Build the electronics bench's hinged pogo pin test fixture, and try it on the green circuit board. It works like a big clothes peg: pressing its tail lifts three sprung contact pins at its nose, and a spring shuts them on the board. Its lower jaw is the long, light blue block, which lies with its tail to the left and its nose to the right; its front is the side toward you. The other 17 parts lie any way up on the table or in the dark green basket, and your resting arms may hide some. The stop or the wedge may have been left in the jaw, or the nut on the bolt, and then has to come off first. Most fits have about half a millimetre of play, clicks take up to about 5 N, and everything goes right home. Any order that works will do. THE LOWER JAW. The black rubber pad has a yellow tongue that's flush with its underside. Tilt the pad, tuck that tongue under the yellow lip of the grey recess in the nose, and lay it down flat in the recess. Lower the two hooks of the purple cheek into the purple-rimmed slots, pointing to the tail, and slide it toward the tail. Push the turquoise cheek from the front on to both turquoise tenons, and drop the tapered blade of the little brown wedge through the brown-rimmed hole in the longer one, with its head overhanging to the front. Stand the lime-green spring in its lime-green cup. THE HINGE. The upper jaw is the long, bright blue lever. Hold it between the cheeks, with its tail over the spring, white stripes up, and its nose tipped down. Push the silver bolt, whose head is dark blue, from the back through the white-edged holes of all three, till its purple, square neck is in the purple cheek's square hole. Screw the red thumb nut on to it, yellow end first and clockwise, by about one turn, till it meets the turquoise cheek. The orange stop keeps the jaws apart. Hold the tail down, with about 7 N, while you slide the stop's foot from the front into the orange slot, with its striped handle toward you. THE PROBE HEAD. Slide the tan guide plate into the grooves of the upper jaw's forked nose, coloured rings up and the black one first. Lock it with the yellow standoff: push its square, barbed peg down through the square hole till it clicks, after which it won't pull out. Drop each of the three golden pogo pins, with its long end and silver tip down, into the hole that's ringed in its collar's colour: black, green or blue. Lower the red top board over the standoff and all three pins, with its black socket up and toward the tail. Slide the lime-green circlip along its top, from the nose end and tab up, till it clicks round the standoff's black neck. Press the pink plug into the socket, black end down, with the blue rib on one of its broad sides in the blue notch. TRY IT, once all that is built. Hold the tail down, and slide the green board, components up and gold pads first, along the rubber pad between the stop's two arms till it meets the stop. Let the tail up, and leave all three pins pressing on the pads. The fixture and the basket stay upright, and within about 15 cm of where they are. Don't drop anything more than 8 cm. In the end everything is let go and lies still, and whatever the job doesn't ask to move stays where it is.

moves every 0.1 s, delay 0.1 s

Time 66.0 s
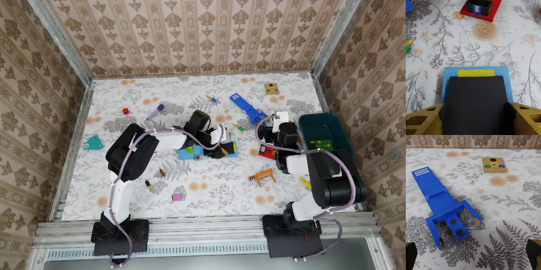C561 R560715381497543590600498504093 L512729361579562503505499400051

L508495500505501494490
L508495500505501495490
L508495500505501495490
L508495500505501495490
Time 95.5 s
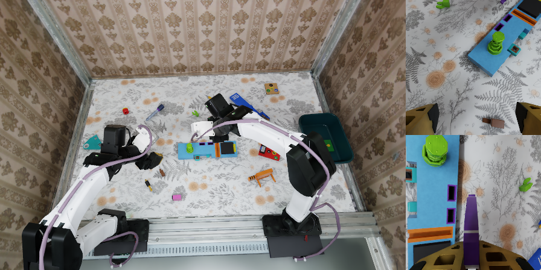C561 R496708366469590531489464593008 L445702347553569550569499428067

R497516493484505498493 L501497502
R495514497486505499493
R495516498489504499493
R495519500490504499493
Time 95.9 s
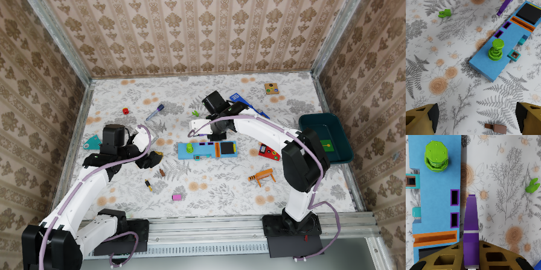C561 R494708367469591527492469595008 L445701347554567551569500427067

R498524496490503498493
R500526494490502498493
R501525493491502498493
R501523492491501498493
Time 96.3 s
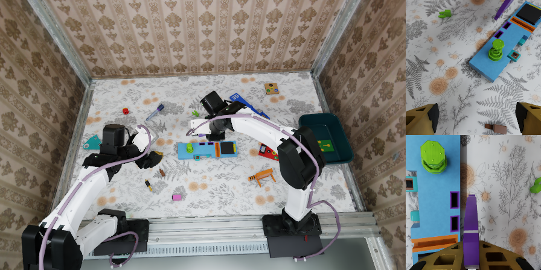C561 R494711368470592525493471596008 L445701347554567551569500427067

R502526493491501498493
R502529493491501498493
R502528494491501498493
R503528494491501498493
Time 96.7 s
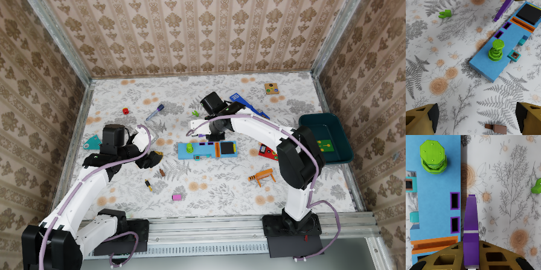C561 R494712367471592525493472596008 L445701347554567551569500427067

R503528495491501498493
R504526494491501498493
R504525494491501498493
R504523494492501498493
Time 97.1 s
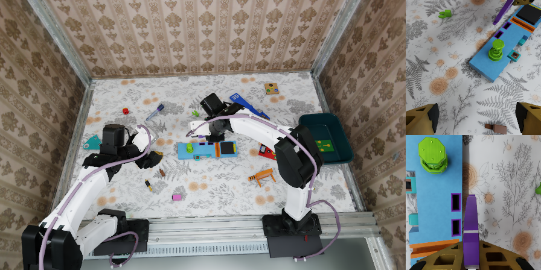C561 R493714368471592524493472596008 L445701347554567551569500427067

R504522494492501498493
R504522494492501498493
R504521494492501498493
R504518494493501498493
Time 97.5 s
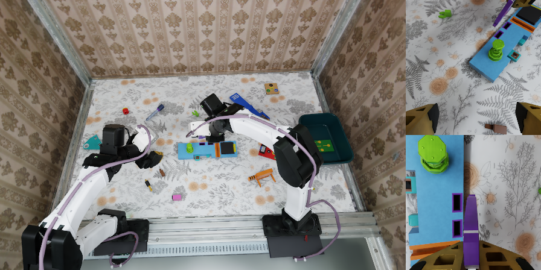C561 R494717367471593522492475596008 L445701347554567551569500427067

R503511495494501498493
R502504496496501499493
R502501497
R502499498
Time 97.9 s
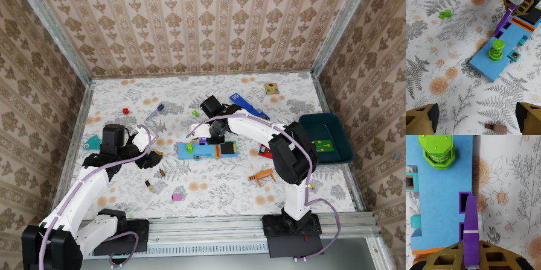C561 R494720366472594518493479598008 L445701347554567551569500427067

R501498499
R500497500
R499497501
R499497502
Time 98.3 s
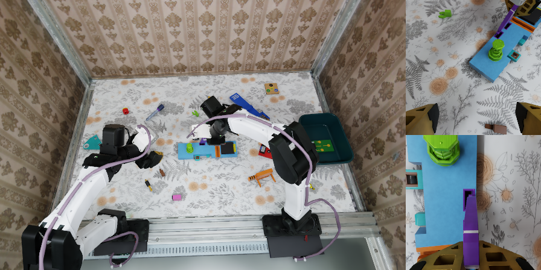C561 R495720365473595517493481598008 L445701347554567551569500427067

R498496503
R498497503
R499498502
hold
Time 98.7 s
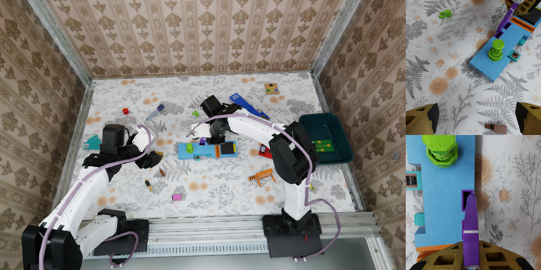C561 R495719366473595517493480598008 L445701347554567551569500427067

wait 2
R499501501
R499501502501501501493
R499503502
R499504501
R499505501
R500507501502501501493
R501508499
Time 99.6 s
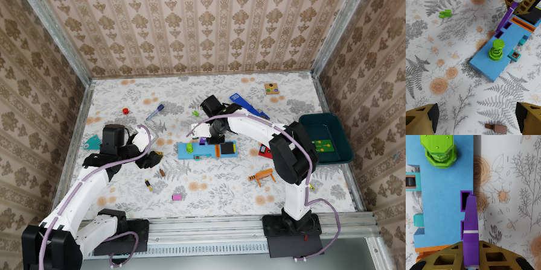C561 R494720366472594518494480598008 L445701347554567551569500427067

R502510497501501500493
R501508496
R499505497
R498504496501500500493
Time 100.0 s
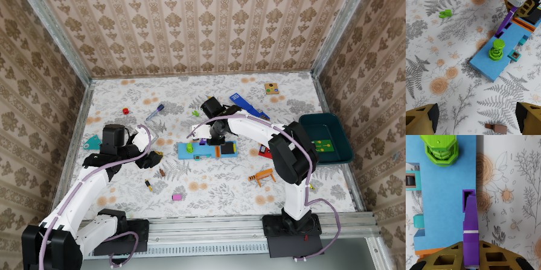C561 R495721366473595518494480598008 L445701347554567551569500427067

R498504495
R498505495
R498505495
R498505494500500499493
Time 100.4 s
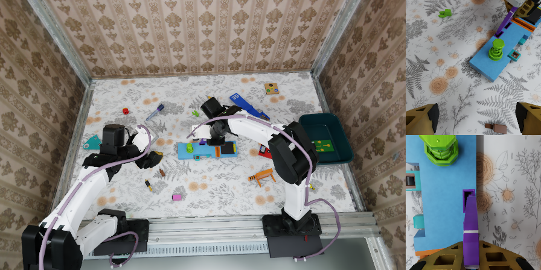C561 R495722366473595517495481598008 L445701347554567551569500427067

R498505494
R495505493500499500493
R493505491499498501493
R494505492498498503493
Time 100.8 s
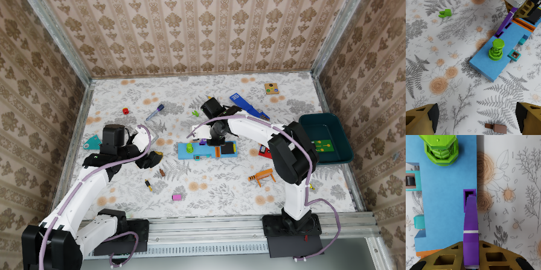C561 R495722365473595517496481598008 L445701347554567551569500427067

R496506493497499504493
R497506494497499505493
R498507495497499505493
R499507496497499505493
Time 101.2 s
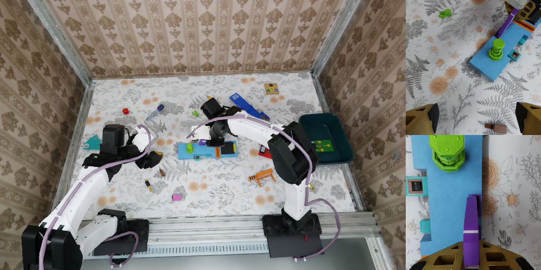C561 R494722364470594514495483598008 L445701347554567551569500427067

R500507498497500505493
R504509493495500503493
R507512487493499502493
R506511487493499501493
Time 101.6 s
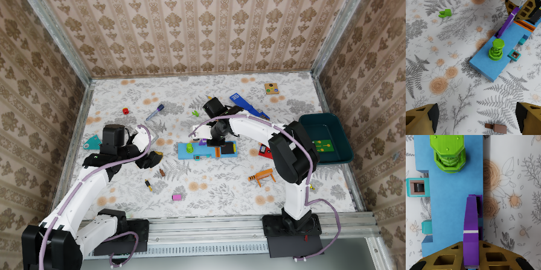C561 R494723364466593512496486599008 L445701347554567551569500427067

R505509493494499500493
R503508496494499499493
R503507497494499499493
R502507499493499499493
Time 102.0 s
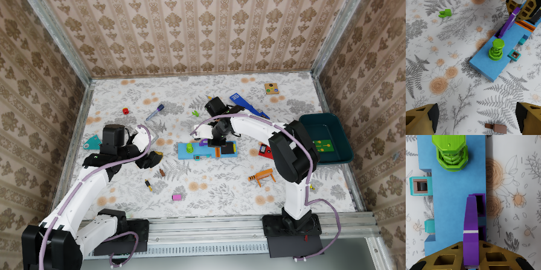C561 R494723364465593509497490599008 L445701347554567551569500427067

R503507499492499499493
R503507502493499499493
R503506502494499499493
R502506503496499499493
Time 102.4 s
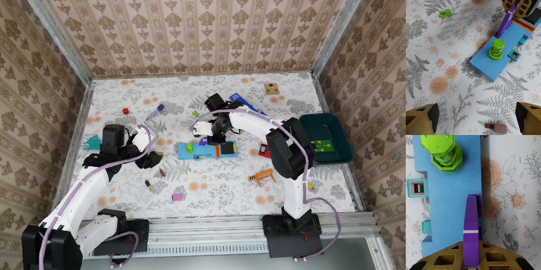C561 R494723366465593504499495600008 L445701347554567551569500427067

R502506502497498499493
R502505499497498499493
R502506497498498499493
R502506497498498499493
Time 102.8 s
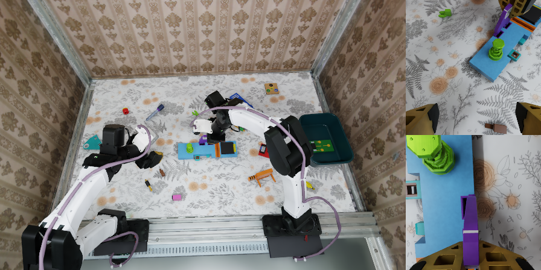C561 R494723367465593503499496600008 L445701347554567551569500427067

R502506497498498499493
R502505497498498499493
R502505497499498499493
R502505497
R502505497
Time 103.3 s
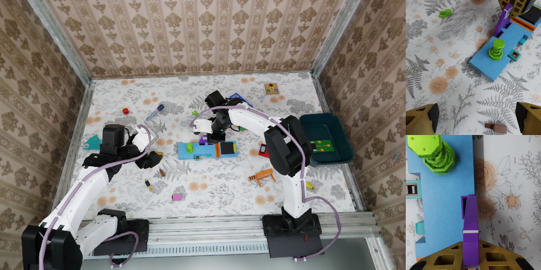C561 R494723367464593503498496600008 L445701347554567551569500427067

R502505497
R502505497
R502505497
R502505497
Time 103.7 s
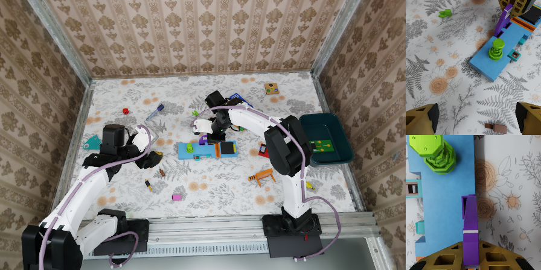C561 R494723367464593503497496600008 L445701347554567551569500427067

R503500502505500496493
R504495507512501493493
R505493506515500491493
R507491505517501489493
R506489500516500490493
R505488495514500491493
R505489497511500493493
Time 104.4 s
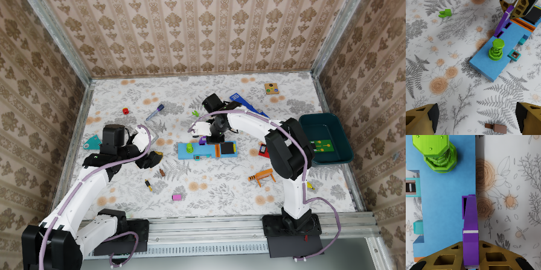C561 R494722367469594512495486599008 L445701347554567551569500427067

R506489498508501495493
R505490499506501496493
R505491500506502497493
R505492500505502497493
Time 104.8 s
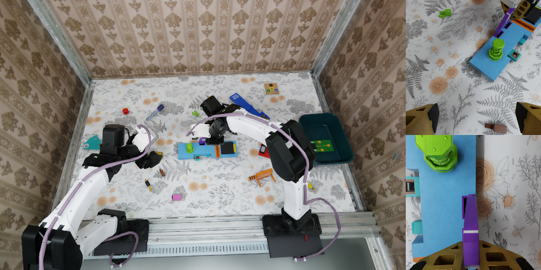C561 R493722366470594514494483598008 L445701347554567551569500427067

R505493500505502497493
R505494500505502497493
R505496499505502497493
R506497498504502496493
R506499498504502496493
R506499497504502496493
R506499496503502496493
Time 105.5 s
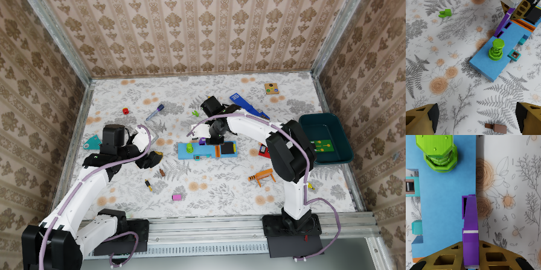C561 R493722366470594515494483598008 L445701347554567551569500427067

R505499496503502496493
R505500495503501495493
R504500494503501495493
R504501493502501495493
R504501493502501495493
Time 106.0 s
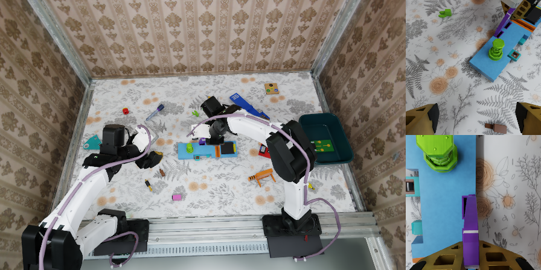C561 R493722366470594515494482598008 L445701347554567551569500427067

R503501492502501496493
R503502492502501496493
R502502491501501496493
R500502490501501497493
R498502488500500498493
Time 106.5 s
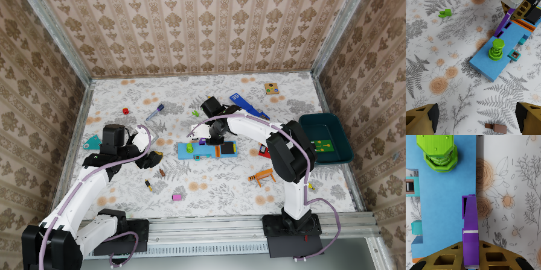C561 R493722366470594516494482598008 L445701347554567551569500427067

R499503489499500499493
R501503490498501500493
R501504490497501501493
R502505490497501502493
R502505490496501503493
R502506490495501503493
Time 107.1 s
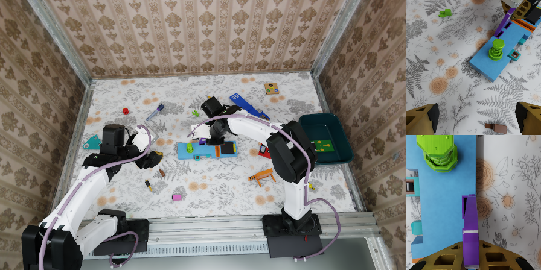C561 R494722366468594515494482598008 L445701347554567551569500427067

R505508485493501502493
R508510481491501500493
R507509480491500500493
R506508484491500498493
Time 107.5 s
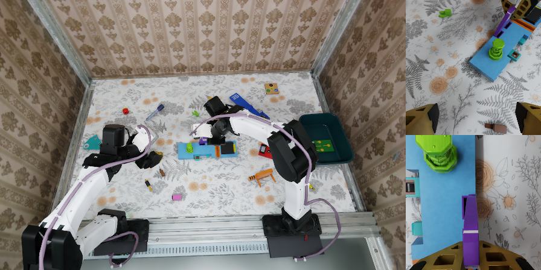C561 R494723366465593513496484599008 L445701347554567551569500427067

R505507487490500498493
R505507488490500498493
R505507489489500498493
R505506490488500498493
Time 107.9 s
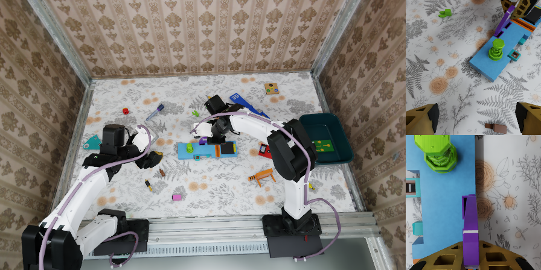C561 R494723367464593509496489599008 L445701347554567551569500427067

R504506492489500497493
R504506495491501497493
R503506497493501497493
R503506497494501498493
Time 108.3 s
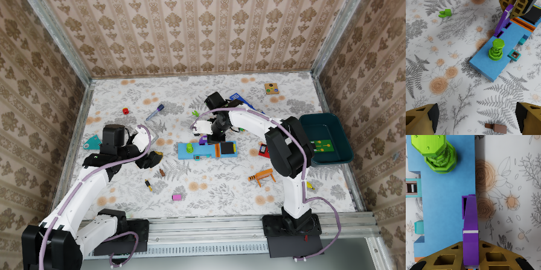C561 R494723367465594504496494600008 L445701347554567551569500427067

R503506497495500498493
R503506496497500498493
R503506496497500498493
R503506496498500498493
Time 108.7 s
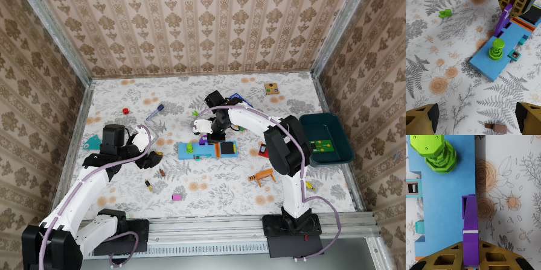C561 R494723367465594502496496600008 L445701347554567551569500427067

R503506496498501498493
R503506496498501498493
R503506496498501498493
R503506496498501498493
R502500502505501496493
R502495507512502494493
R503493506515502492493
R506491505517502490493
R504489500515501491493
R503488494513501492493
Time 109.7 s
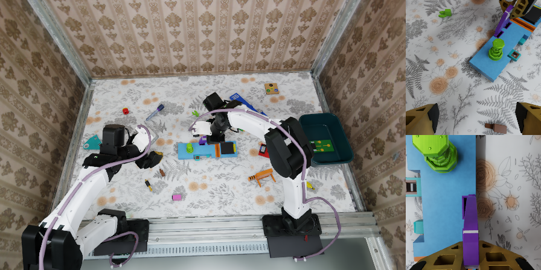C561 R494722367468594509494488599008 L445701347554567551569500427067

R504489495510502494493
R504489497508502496493
R504490498505503497493
R503491499505503498493
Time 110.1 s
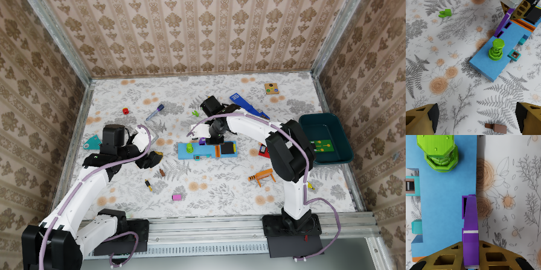C561 R493722366471594514493483598008 L445701347554567551569500427067

R503492499505503498493
R503493499505503498493
R504495498504503498493
R504496498504503497493
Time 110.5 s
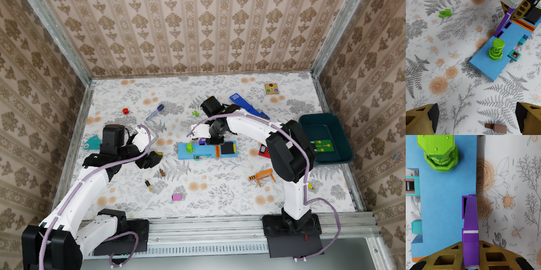C561 R493722366470594515493482598008 L445701347554567551569500427067

R504497497503503497493
R505498497503503497493
R504499496503503497493
R504499495503503497493
R503500494502503496493
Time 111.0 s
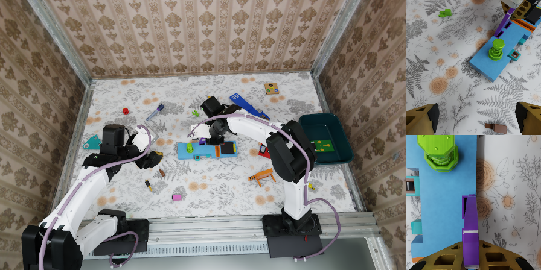C561 R493722366470594515493482598008 L445701347554567551569500427067

R503501493502503496493
R503501492501502496493
R502502491501502496493
R500502490500502497493
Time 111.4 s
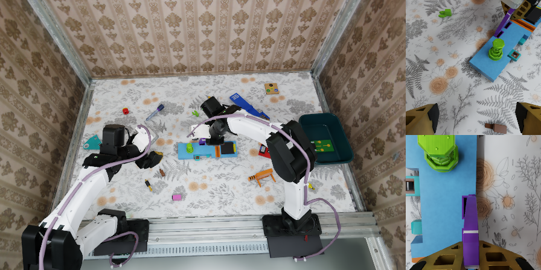C561 R493722366470594516493481598008 L445701347554567551569500427067

R497502488499501498493
R499503489499502500493
R500503490498502501493
R501504491497502502493
R501504491496502502493
R501505490495502503493
R501506490495502504493
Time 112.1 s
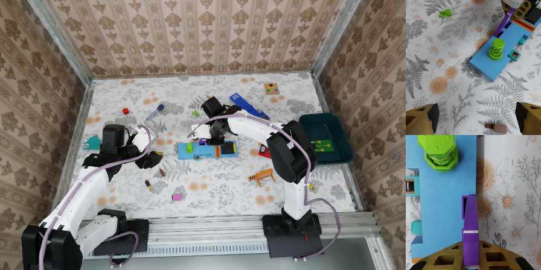C561 R494722366469594515493482598008 L445701347554567551569500427067

R504508484492502503493
R507510479490501501493
R507509480491501499493
R506508485491501498493
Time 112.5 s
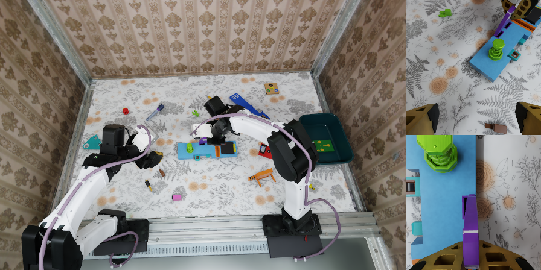C561 R494723366465593513495484599008 L445701347554567551569500427067

R504507487490501498493
R504507488490501499493
R504506489488501498493
R504506490488501498493
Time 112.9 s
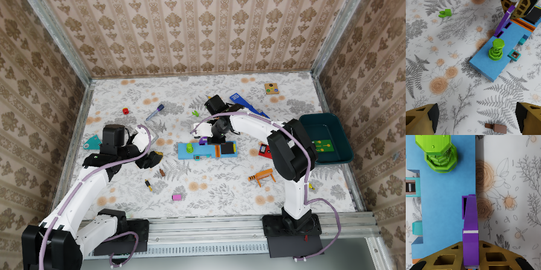C561 R494723367464593510495487599008 L445701347554567551569500427067

R503506493489501498493
R503506495491501498493
R502505497492501498493
R502505498494501498493
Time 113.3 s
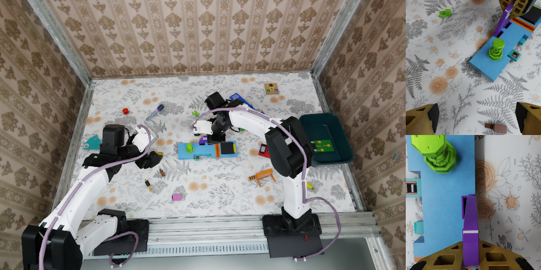C561 R494723367465593504496494600008 L445701347554567551569500427067

R502505497496501498493
R502505497497501499493
R502505497
R502505497
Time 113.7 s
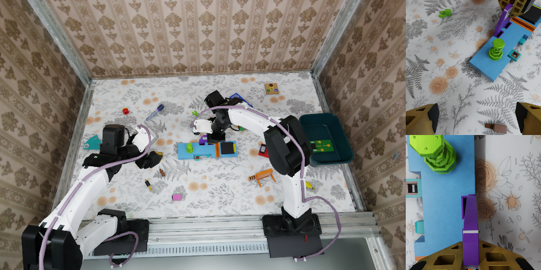C561 R494723367465593502496496600008 L445701347554567551569500427067

R502505497
R502505497
R502505497
R502505497
R503501494496500498493
R505496492495500497493
R504493495496500498493
R503491498497500498493
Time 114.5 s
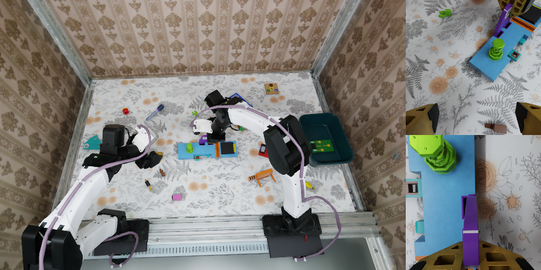C561 R494723367465594501496498600008 L445701347554567551569500427067

R502491499
R500490500
R499488501
R499488501
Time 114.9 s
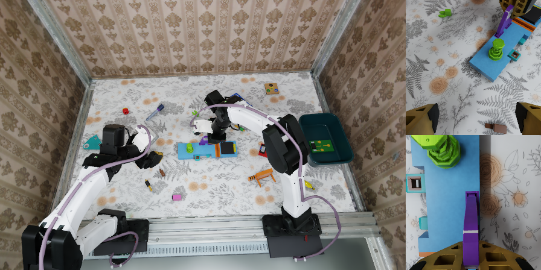C561 R495724367467594498496501600008 L445701347554567551569500427067

R499488501
R499488501
R499489501
R498491501
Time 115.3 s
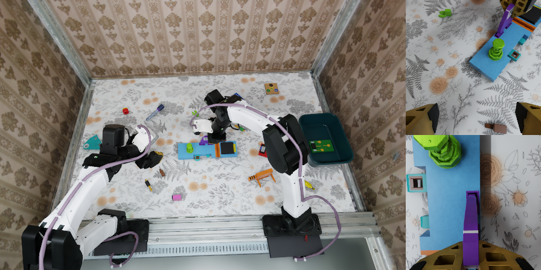C561 R495723366468595497496501600008 L445701347554567551569500427067

R498492502
R497492503
R497492503
R497493503
